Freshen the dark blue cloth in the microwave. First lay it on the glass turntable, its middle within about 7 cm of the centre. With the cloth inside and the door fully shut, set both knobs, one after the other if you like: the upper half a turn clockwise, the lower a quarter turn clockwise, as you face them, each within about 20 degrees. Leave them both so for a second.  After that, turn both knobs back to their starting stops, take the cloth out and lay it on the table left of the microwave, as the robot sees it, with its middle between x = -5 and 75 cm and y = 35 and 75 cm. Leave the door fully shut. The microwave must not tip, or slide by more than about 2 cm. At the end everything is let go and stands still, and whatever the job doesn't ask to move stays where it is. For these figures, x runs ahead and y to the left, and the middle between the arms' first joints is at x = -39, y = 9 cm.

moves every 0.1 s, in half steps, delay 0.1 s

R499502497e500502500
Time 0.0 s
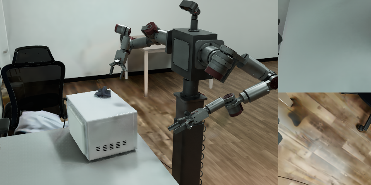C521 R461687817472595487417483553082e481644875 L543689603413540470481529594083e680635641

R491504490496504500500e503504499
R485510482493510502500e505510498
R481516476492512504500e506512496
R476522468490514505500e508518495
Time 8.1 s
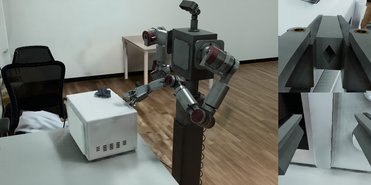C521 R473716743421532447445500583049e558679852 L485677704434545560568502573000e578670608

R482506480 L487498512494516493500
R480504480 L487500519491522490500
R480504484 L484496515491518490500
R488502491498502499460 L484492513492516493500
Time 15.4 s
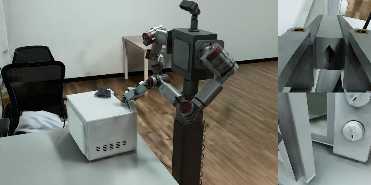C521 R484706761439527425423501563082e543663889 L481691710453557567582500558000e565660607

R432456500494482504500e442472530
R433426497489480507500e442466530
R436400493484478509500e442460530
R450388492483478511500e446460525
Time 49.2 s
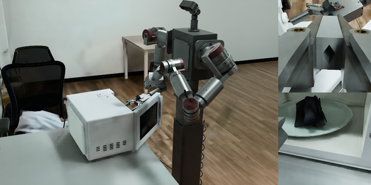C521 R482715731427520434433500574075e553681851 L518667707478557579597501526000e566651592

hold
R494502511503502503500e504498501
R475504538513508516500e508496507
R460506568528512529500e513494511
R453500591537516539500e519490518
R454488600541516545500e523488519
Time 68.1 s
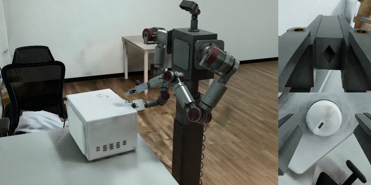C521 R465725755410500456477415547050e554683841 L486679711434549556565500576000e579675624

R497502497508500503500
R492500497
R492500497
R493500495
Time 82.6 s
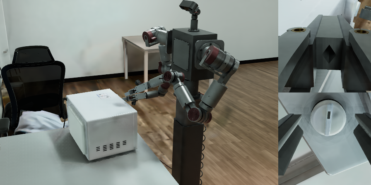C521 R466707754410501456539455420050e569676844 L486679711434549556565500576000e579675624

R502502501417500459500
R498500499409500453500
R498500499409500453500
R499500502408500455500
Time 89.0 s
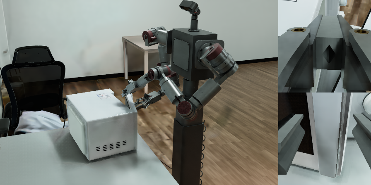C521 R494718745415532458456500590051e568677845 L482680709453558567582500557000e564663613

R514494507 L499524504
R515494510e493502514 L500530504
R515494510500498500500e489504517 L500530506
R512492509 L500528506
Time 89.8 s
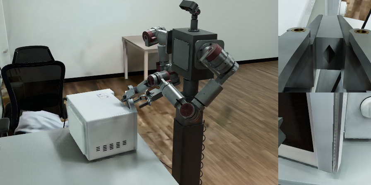C521 R497714749418530452450501587080e566677854 L481689710453558567582500557000e567666614

R493490525499488502500 L499512502
R492490523499488502500 L499506502
R487488523501486503500
R487488523501486503500
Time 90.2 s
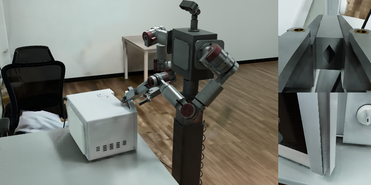C521 R495710754423529443441500580082e559674867 L481691710453558567582500557000e568666614

R487490523500486500500
R487490523500486500500
R489492519499490502500
R489490519499490502500
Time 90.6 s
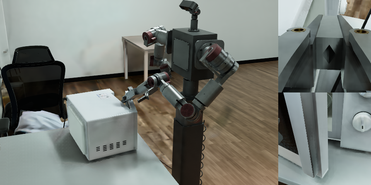C521 R493708758428528436434500575082e552671878 L481691710453558567582500557000e568666614

R488488521501486503500
R487490523501486503500
R491494514499492502500 L512502502500504500500
R495498507 L524500505500508500500
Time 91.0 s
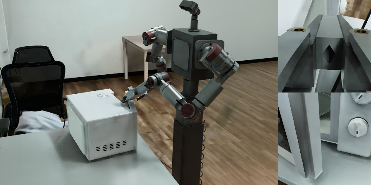C521 R491706761433527431428500569082e546667885 L481691710453558567582501557000e568666614

Re516496502 L528502504500506500500
Re519496501 L521502501500504500500
R502504501 L521502501500506500500
L527500502500508500500
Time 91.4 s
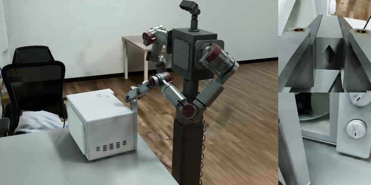C521 R490705761434526430427500569082e547666886 L486690712456557569585501553000e569667613

L529500502500508500500
L527502502500508500500
L527502502500508500500
L529502502500508500500
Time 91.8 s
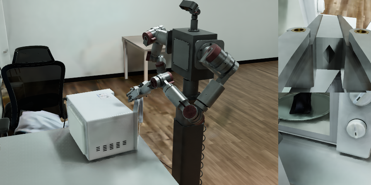C521 R491705761434526430427500569082e547666886 L493690713461557572588501547000e571667611

Re515496499 L527502502500508500500
Re517496500 L526502499498508499500
L527500497498508499500
L529500496500510500500
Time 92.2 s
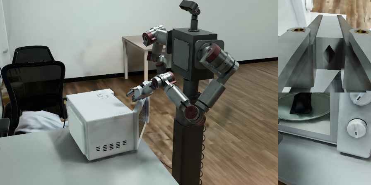C521 R491705761434526430427500569082e549665886 L499691713466557574591501541000e572667608

L529502496501510498500
L527502495501508498500
L527500495500508500500
L525500496500508500500
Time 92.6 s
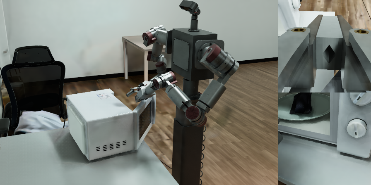C521 R491705761434526430427500569082e549665886 L505691713471557577594501535000e573666606

L521496495500508500500
Re515496499 L522490493500508500500
Re517496500 L524488494500510500500
L524488494500510500500
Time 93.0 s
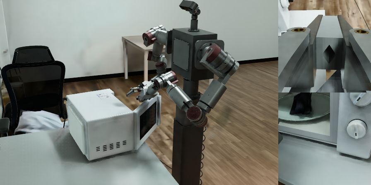C521 R491705761434526430427501569082e550665886 L510690712477557579596501528000e574665604

L517490494500506500500
L506482496
L499474497
L497470497
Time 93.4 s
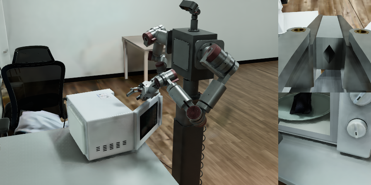C521 R491705761434526430427501569082e551665886 L513687711479557579597501525000e573664602

L495470496
L494470498e479480492
Re515496499 L496470499e479478492
Re517496500 L497482497
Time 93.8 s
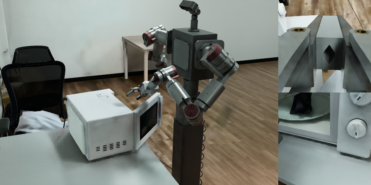C521 R491705761434526430427500569082e551665886 L512681711479557579597500525000e570661601

L502484494
L507480494
L509478493
L509480493
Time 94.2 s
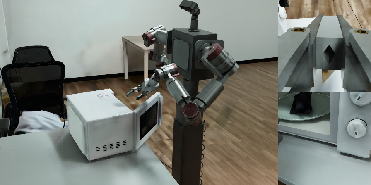C521 R491705761434526430427501569082e553664886 L513676710479557579597501525000e568659600

L507482494
L504484495
L504486495
Re513496499 L504488495
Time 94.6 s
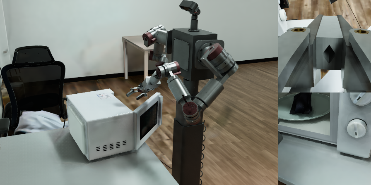C521 R491705761434526430427501569082e553664885 L515673709479557579597501525000e568658599

Re515496499 L504488495
L503488497
L503492497
L503494497
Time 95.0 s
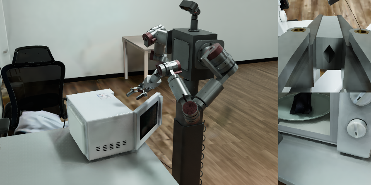C521 R491705761434526430427501569082e555664885 L516671708479557579597501525000e567657598

L503494497
L503492497
L501494496
L503494499
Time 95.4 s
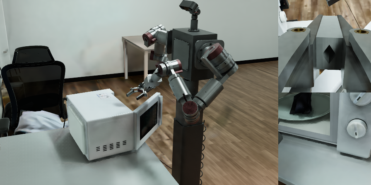C521 R491705761434526430427501569082e555664885 L516670708479557579597501525000e567657598

Re513496499 L503494499
Re516496497 L501496496
L501496496
L501496498
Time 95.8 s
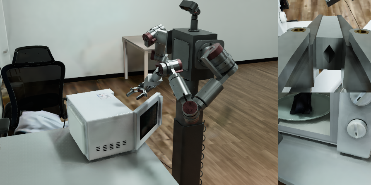C521 R491705761434526430427501569082e556664885 L517669708479557579597501525000e567656597

L503494499
L503494499
L501496498e497504508
L501496498e497504508
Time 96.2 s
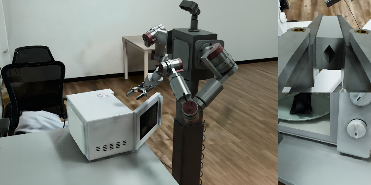C521 R491705761434526430427501569082e557663885 L517668706479558579597501526000e567656597

L503496499
L503496499
L503496499
Re513496499 L503496499
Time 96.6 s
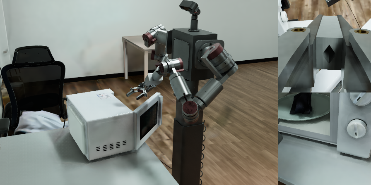C521 R491705761434526430427501569082e557663885 L518667706479558579597501525000e567656597

Re513496499
hold
hold
hold
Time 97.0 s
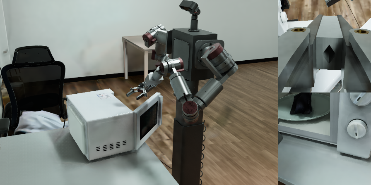C521 R491705761434526430427501569082e558664884 L518667706479558579597501525000e567656597

R496504494e500504494
R486516480501502498500e488522481
R475528459500504496500e472542460
R464538436498504495500e455558438
R455540413498502495500e440566420
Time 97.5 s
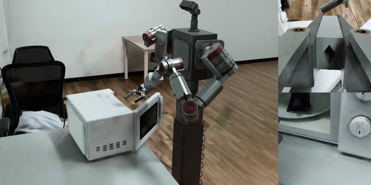C521 R486712754433529431429501570082e552671876 L518667706479558579597501526000e567656597

R452536395498500495500e428564407
R451530378498498495500e418558393
R454520370501494496500e412546386
R459506374503494497500e414530392
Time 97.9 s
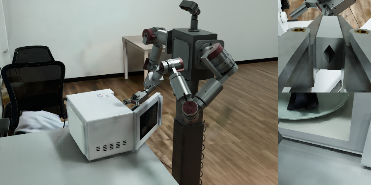C521 R477721731436533431427502569082e537681857 L518667706479558579597501526000e567656597

R464496384503494499500e420516398
R470490397504492500500e431506410
R477486423504494501500e448498434
R486488452e468496458
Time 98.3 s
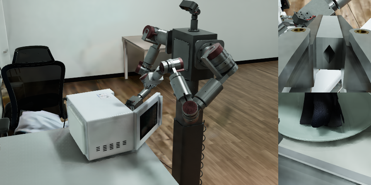C521 R471721711439536429424500565082e524684840 L518667706479558579597501526000e567656597

R495492479e489498483
R500496494
hold
hold
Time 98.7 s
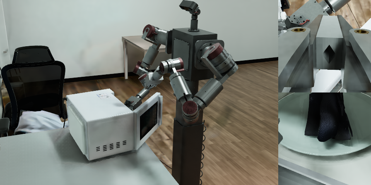C521 R470720709439535429424500565082e520684836 L518667706479558579597501526000e567656597

hold
R493502491503498499500
R485506482
R480506478501502496500
R482506479
R486502475501500498500
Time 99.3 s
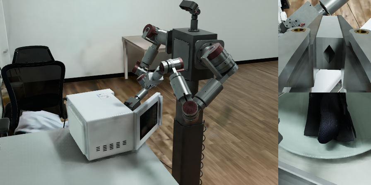C521 R467723705440538430424500565082e518683832 L518667706479558579597501526000e567656597

R485504477503500499500
R483504477
R484504475501500496500
R483506477
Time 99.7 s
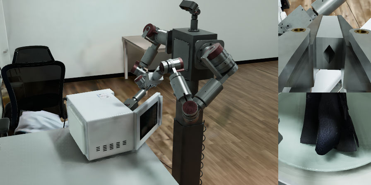C521 R464724701440541431424500565082e516682827 L518667706479558579597501526000e567656597

R483504477503502499500
R483506477503502499500
R490502481
R489506483501500498500
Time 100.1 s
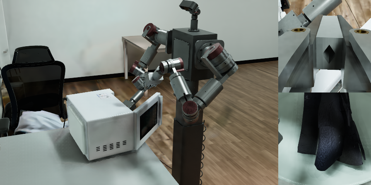C521 R461726697440542432425499566082e514681822 L518667706479558579597501526000e567656597

R486512480
R487512478503500497500
R486512480
R484512479
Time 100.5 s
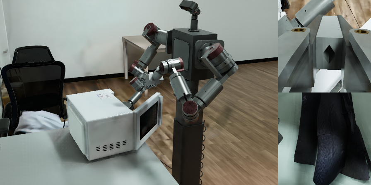C521 R457729693440545433425499566082e512679817 L518667706479558579597501526000e567656597

R487514478501500498500
R493508485
R497512490
R498524495
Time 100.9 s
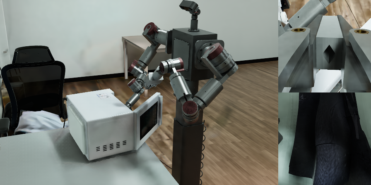C521 R455732690441546434425500567082e511678813 L518667706479558579597501526000e567656597

R501526496
R501524498
R501510498501500498460
R503498499501500498460
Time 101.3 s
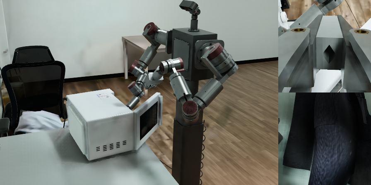C521 R454736690441546434425499566073e512678811 L518667706479558579597501526000e567656597

R503494499500500500460
R500496500500500500460
R500496500500500500460
R500496500500500500464
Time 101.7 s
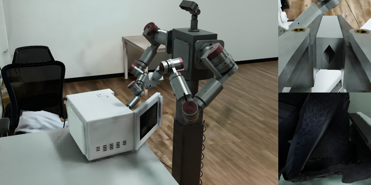C521 R455734689441546433425500566038e512678811 L518667706479558579597501526000e567656597

R502498501500500500464
R502500501498500499464
hold
hold
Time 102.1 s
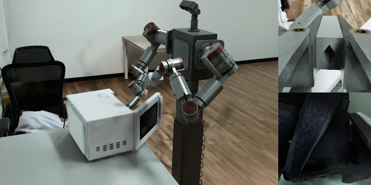C521 R455734689441546433425500566038e512678811 L518667706479558579597501526000e567656597

R503484503
R504466506
R514452520497500501490
R522444532494500504490
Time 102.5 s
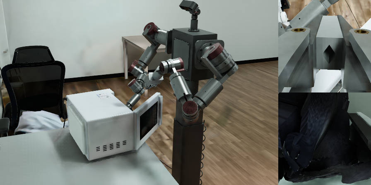C521 R457729690442545433424500565038e511678814 L518667706479558579597501526000e567656597

R520468531494498504490
R516490525
R513496522497498503490
R511496517
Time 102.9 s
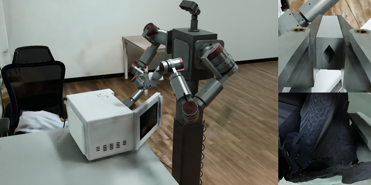C521 R461723696441541430424501565037e513681822 L518667706479558579597501526000e567656597

R511496517497500503490
R510496514
R510498514499498502490
R508496512497498503490
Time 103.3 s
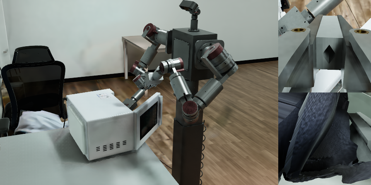C521 R464722699441539429423501564037e515682826 L518667706479558579597501526000e567656597

R505498510
R507498509
R506496507
R506498507497498501490
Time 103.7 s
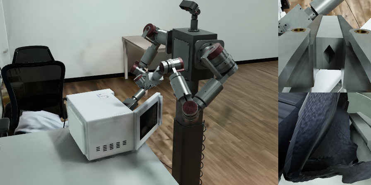C521 R465721700441538428423501564037e515683828 L518667706479558579597501526000e567656597

R504498508
R504500508
R504498506
R504498506499500502490
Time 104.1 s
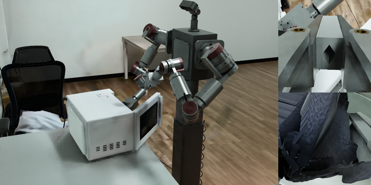C521 R466720702441536428423501563037e516683830 L518667706479558579597501526000e567656597

R503498503
R503500503
R503498503497500501490
R503498503
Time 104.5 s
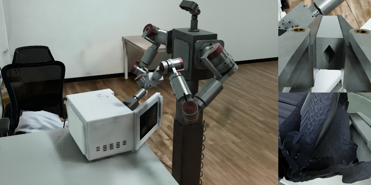C521 R466720703441535428423500564037e517683831 L518667706479558579597501526000e567656597

R505500504
R503500503
R502498505497498501490
R502498505
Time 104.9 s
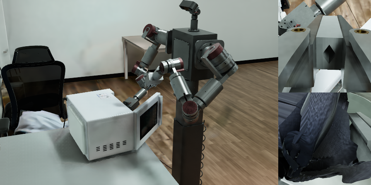C521 R467719703441534427423501563037e517683832 L518667706479558579597501526000e567656597

R502500505
R503498503
R503498503
hold
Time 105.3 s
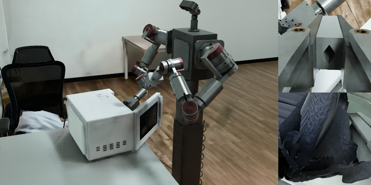C521 R467719704441534427422501563037e518683833 L518667706479558579597501526000e567656597

hold
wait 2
R504502501e504500501
R509508505501498498490e508502507
R521516512505496493490e514504514
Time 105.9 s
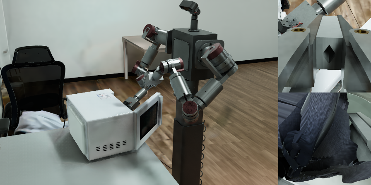C521 R468720704441534427422500563037e518684834 L518667706479558579597501526000e567656597

R531524520508496490490e522504521
R540526525506496489490e529504526
R546526530507494488490e533504531
R550524531507492488490e537502537
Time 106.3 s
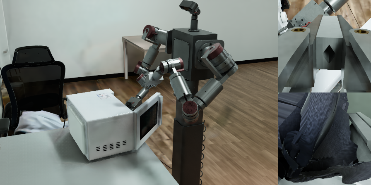C521 R476725709447542426419502559037e524684840 L518667706479558579597501526000e567656597

R553518535505490487490e542500541
R554510537505490487490e545498545
R551502540502490488490e547494547
R545490540501490492490e548492550
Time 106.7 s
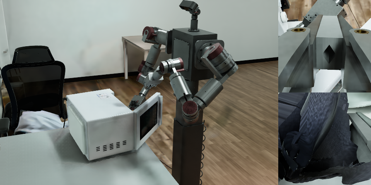C521 R487726716457548424414506551037e533684848 L518667706479558579597501526000e567656597

R540482542500490494490e548488550
R533474542497490497490e548484550
R525468543496492499490e547482547
R516462544496494500490e543480544
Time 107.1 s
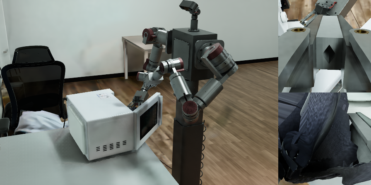C521 R493721723464548420411506545037e541682857 L518667706479558579597501526000e567656597

R511460540497496503490e540480541
R507462539496496505490e536478537
R504464536495496507490e530478535
R501468532496498505490e526480529
